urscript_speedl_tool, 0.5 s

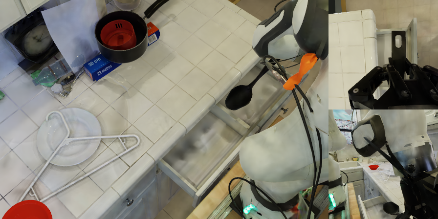R 402 953 757, 8 95 30, 70 16 -70, 28. Camera 1077, 0 87 49, 100 0 0

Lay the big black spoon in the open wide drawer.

speedl(in_tool([0.057, 0.060, 0.126, -0.04, 0.08, 0.11]), a=5)
rq_move(255)
